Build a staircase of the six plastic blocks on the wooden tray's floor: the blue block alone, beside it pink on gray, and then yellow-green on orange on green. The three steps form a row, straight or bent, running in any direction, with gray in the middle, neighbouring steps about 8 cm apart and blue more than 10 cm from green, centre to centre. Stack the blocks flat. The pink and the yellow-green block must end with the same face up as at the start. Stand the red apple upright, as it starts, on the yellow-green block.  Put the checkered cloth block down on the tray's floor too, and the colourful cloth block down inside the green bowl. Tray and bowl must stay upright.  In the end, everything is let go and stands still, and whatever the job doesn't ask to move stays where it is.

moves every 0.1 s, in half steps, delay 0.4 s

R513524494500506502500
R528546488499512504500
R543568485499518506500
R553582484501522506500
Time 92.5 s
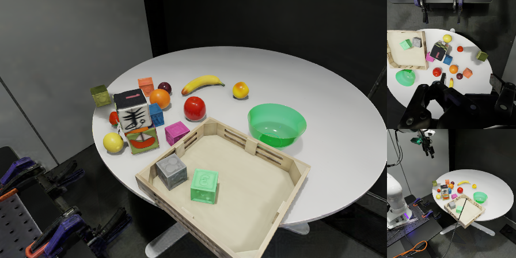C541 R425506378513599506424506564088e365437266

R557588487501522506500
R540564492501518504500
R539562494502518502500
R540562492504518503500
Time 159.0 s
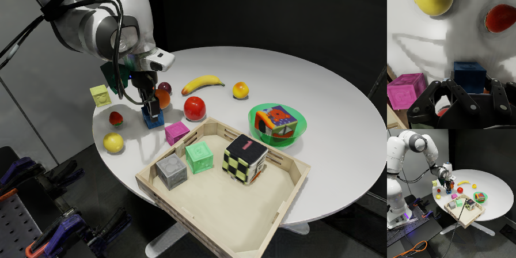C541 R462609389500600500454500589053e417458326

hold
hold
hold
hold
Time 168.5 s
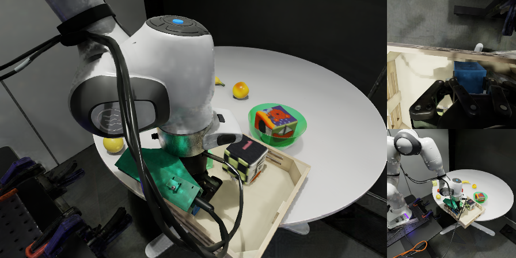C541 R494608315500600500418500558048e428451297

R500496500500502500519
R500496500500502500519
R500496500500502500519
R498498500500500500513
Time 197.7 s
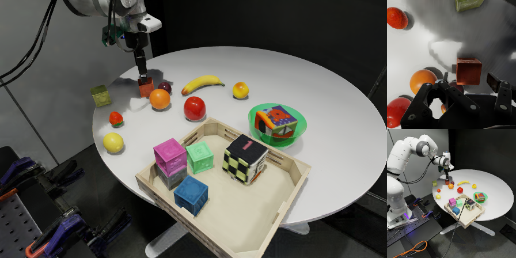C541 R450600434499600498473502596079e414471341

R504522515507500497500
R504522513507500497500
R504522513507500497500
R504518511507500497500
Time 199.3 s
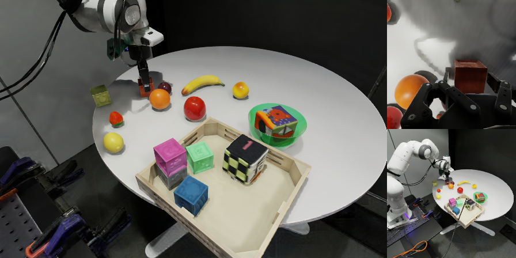C541 R451610435500600499473501596079e415477344

R498500498500500500460
R498500498500500500460
R498500498500500500460
R498500498500500500460
R498500498500500500460
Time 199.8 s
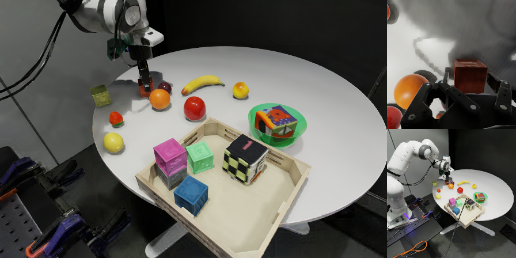C541 R451610436500600500473501596078e415478344

R498500498500500502460
R498500498500500502460
R498500498500500502460
hold
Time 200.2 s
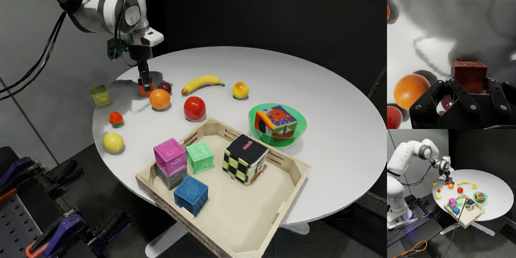C541 R451610436500600500473500596048e415478344

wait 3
R498474498
R498446498
R499404496
R497366491
R509356457
R520360424497498504490
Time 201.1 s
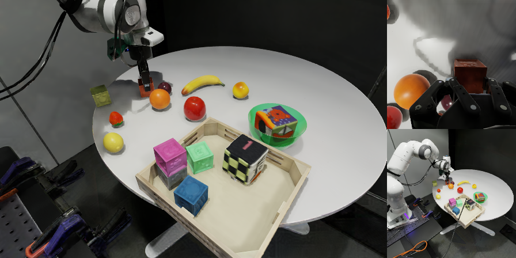C541 R451609436501600500473500596048e415477344

R526394399497496506490
R528424389499494506490
R523446392499494508490
R506464422499494506490
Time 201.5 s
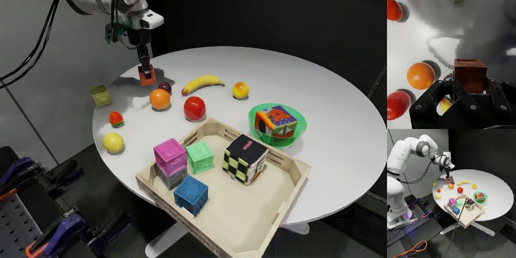C541 R454595436502600501473500596048e414470340

R507470430501494506490
R511472431503494505490
R520472424503494505490
R516474440505496505490
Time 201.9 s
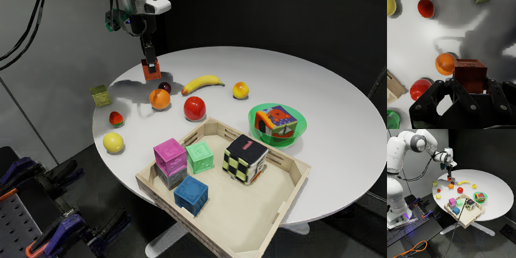C541 R462584422502600499472502596048e413459330

R520474438506496503490
R523474435506494503490
R526476425506494503490
R519478442506496503490
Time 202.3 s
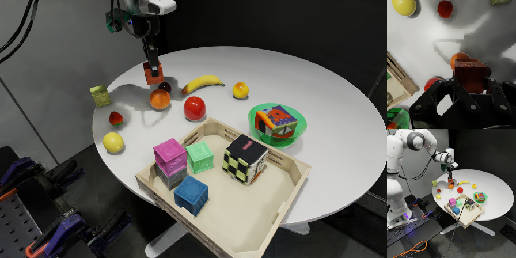C541 R466582411501600498471503596048e413455325

R524478439506496501490
R527480435506494501490
R532480424504494501490
R526482441504496501490
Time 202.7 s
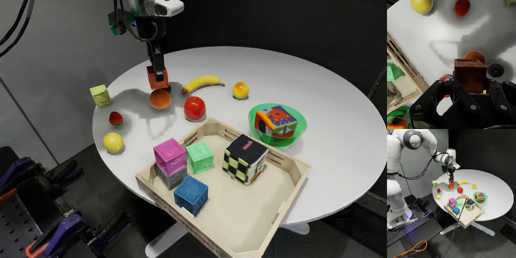C541 R471581401500600498469502595048e414451319

R528482440506496501490
R528484438506496501490
R534486428506494501490
R525486443506496501490
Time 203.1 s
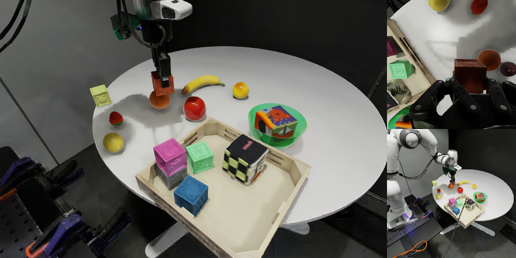C541 R476580390500600497468502595048e414449315

R528486442506496501490
R530486438506494501490
R536488429506494501490
R529488446506496499490
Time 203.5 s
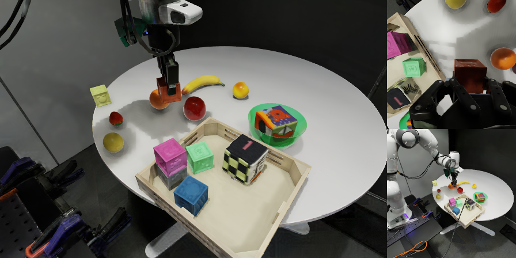C541 R481580380500600498467502594048e414447311

R532490442506496499490
R532492440506496499490
R535494431504494501490
R529494448504496499490
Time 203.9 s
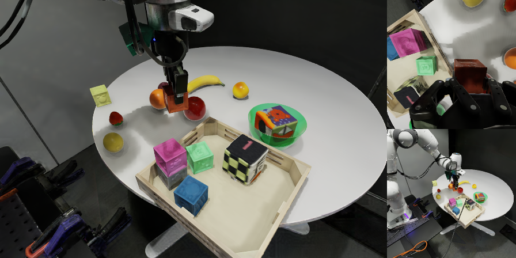C541 R486580370499600498465502594048e414446307

R528496450506496499490
R525498455506496499490
R525498455506494499490
R525496459506496499490
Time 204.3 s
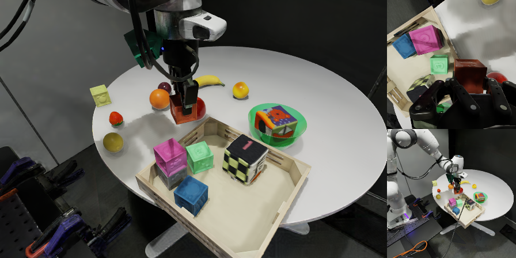C541 R492581359499600498464502593048e415445304

R521496469506496499490
R518498479504496499490
R514500486
R513502492
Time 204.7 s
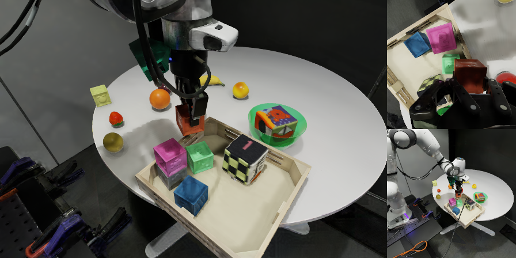C541 R495582351499600498463502593048e416445302

R513504492
R515506492
R515508492
R517508493
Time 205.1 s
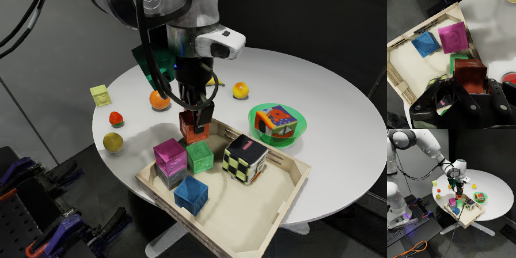C541 R497583346499600498463502593048e417445301

R514506498
R512502502
R511500506
R511498508
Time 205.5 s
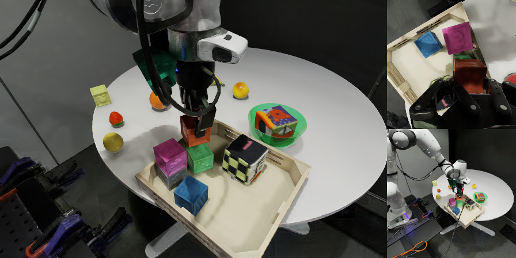C541 R498584344499600498462502593048e418445301

R511498508
R511498508
R509498506
R507500505
R506500503
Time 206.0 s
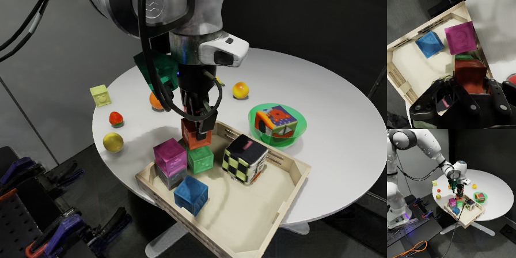C541 R499585343500600498462502593048e418446301

R504500503
R504500503
hold
hold
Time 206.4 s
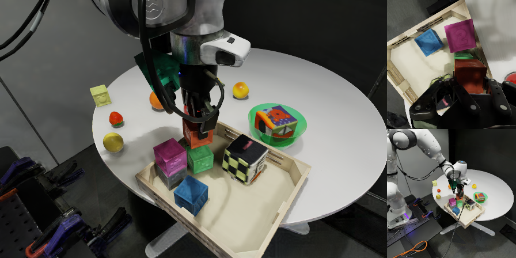C541 R499585344500600500462500592048e418446300

hold
hold
hold
hold
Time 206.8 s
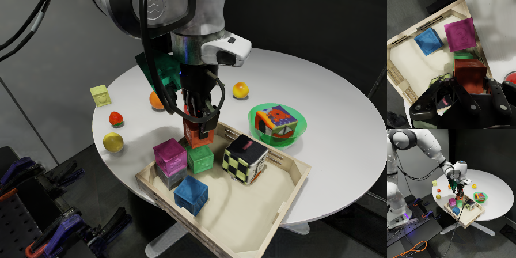C541 R500585344500600500461500592048e418446301

R500516500
R500528500
R502538498
R504534501
R504530501
R506524501
R504520501
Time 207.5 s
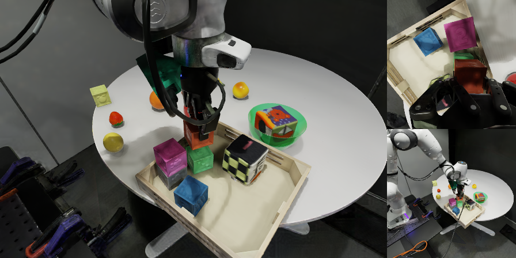C541 R500587344500600500461500592048e419447301

R504520501
R504520501
R504520501
R504514501
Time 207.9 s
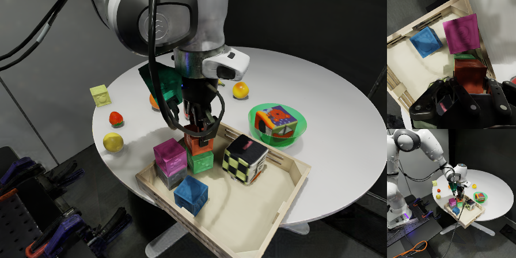C541 R500591344499600499461500592048e422448303

R504508501
R504502501
R502500500
hold
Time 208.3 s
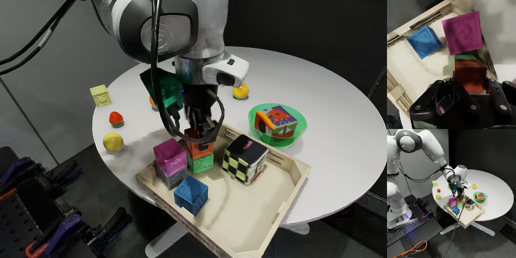C541 R500594344499600499462500592048e424450303

hold
hold
hold
R498500500500500500531
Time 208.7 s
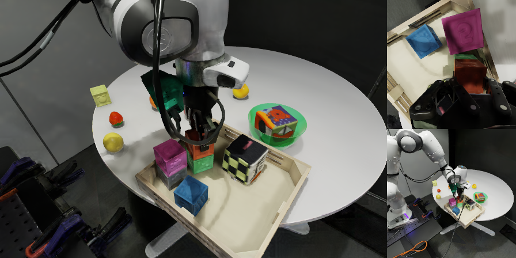C541 R500595344500600500462500592048e424450304

R498500500500500500531
R498500500500500500531
R498500500500500500524
R498500500500500500515
R498500500500500500506
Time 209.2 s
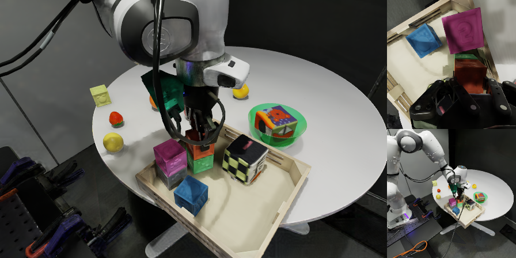C541 R501595344500600500461500592052e424450304

hold
hold
hold
hold
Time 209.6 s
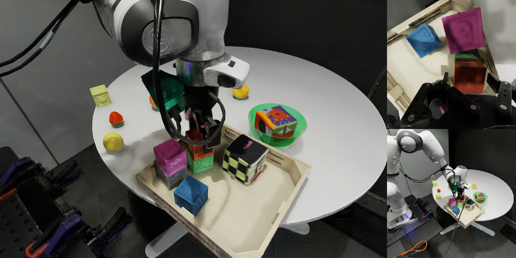C541 R501595344500600500461500592080e424450304

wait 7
R498474500
R500448500
R486412510
R471382518
R444392534
R424414546499498504500
R408442554
R425468537497502506500
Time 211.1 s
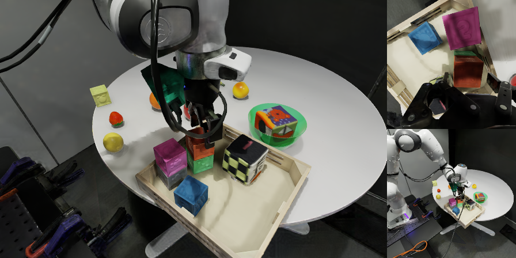C541 R502589345502600501461500592079e421448303

R428480535495502505500
R427486537495502505500
R420486546495502505500
R435486536495502503500
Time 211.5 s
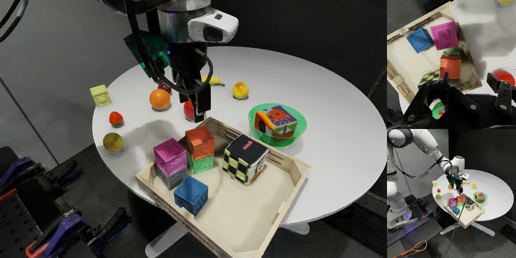C541 R494577353502600502459499591079e413443300

R433486538495502503500
R431488540495502503500
R422490546495502503500
R438490533496502501500
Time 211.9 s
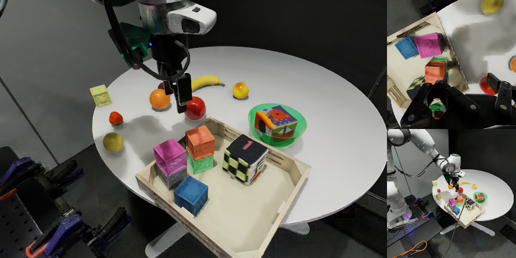C541 R485577360501600502458499591079e409441300

R435492536
R435494538
R428496547
R444496536
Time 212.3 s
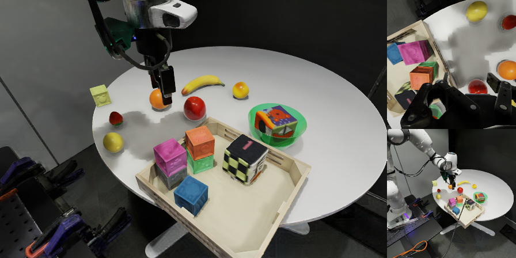C541 R476576367500600502457498590079e406441301

R443498537496500499500
R443500539
R434502548
R449502538
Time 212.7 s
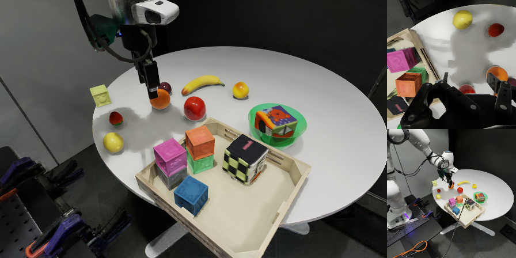C541 R466577374499600502457498590079e404440303

R447506542
R446510544
R439514553494500497500
R455514543495500495500
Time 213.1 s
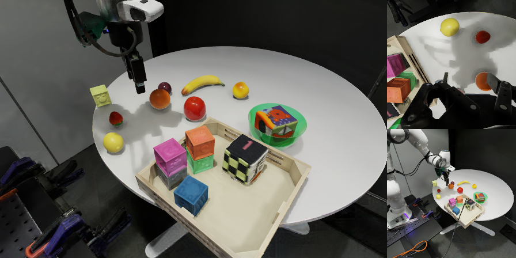C541 R457577381498600502457497590079e402440304

R454516549
R455518555497500495500
R447520564
R461516554
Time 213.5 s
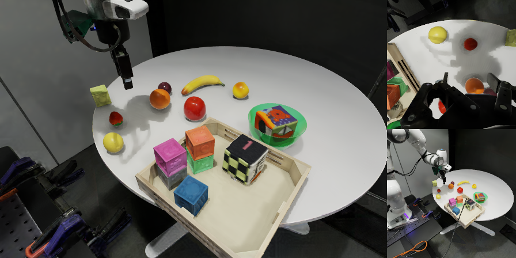C541 R448578387498600501456498590079e400441306

R456518558
R456520560498500498500
R446522568
R461520554
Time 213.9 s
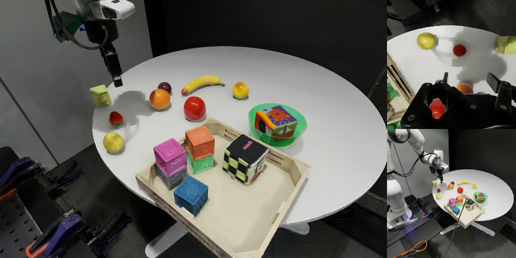C541 R439579394499600501455498589079e400442309

R456522558
R454524559497500495500
R444528568
R459524556
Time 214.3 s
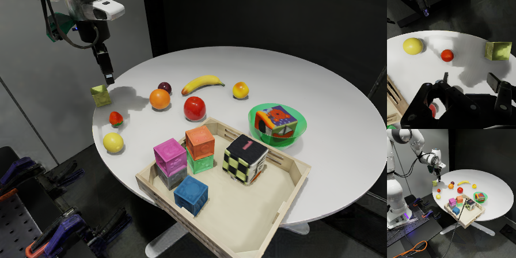C541 R431582401498600501455498589079e400443313

R461526556
R467526551
R470526550498500498500
R470524548
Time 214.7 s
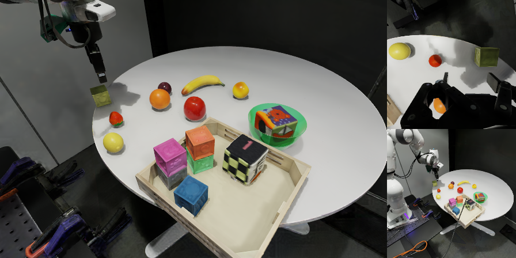C541 R423584408499600501454498589079e399446318

R477520541
R484520536
R489520531
R492520527
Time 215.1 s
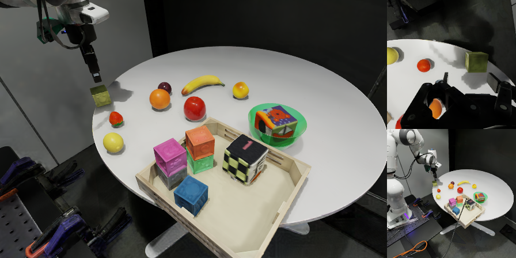C541 R416587414498600501453498588079e399448323

R492518525
R492518523
R494518523
R495516521
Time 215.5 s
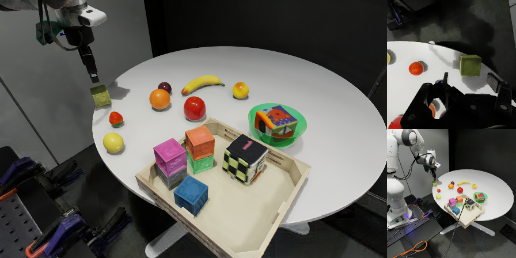C541 R413589417498600501453498588079e399450326

R499512520
R501510516499502494500
R506506513499502494500
R506506511499502494500
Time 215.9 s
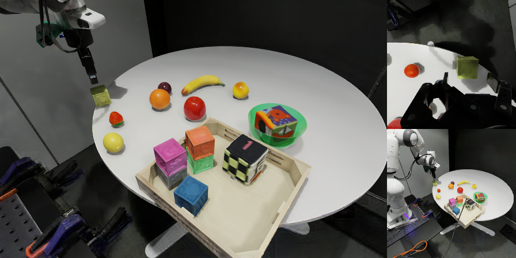C541 R411591419497600501453498588079e400452328

R506504511
R506504511
R507504509
R505504507
